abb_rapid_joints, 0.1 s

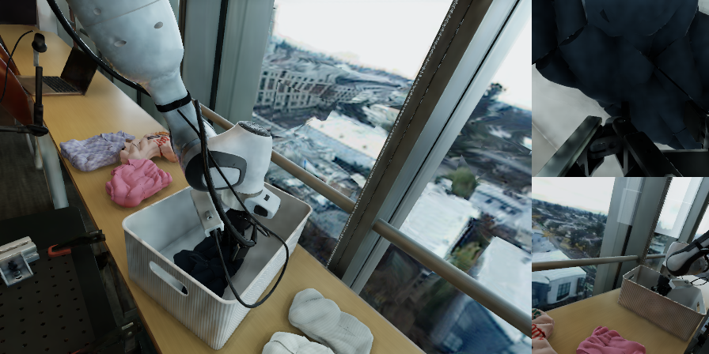R joints 7 40 -9 -111 11 150 0, 611 -31 37, 0 0 -100, 18 98 1, 51. Camera 304 -414 552, 61 63 -49, 78 -58 22
MoveAbsJ [6.5,39.7,-9.3,-111.2,10.9,150.3,0.1], vmax, fine, tool0;
g_MoveTo 51.5;

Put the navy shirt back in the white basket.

MoveAbsJ [6.8,39.4,-9.5,-111.7,10.8,150.4,0.4], vmax, fine, tool0;
g_MoveTo 51.2;
